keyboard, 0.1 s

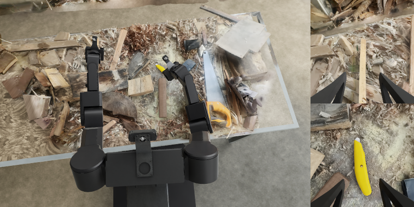R 63 1214 577, -31 84 45, 77 -6 64, 57. L -375 1169 698, -16 64 75, 97 23 1, 54. Camera 1292, -1 96 29, 100 1 0

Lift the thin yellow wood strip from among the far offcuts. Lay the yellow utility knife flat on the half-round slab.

R> a1 r1 w4 L> a1 f2 w2 k1 x1
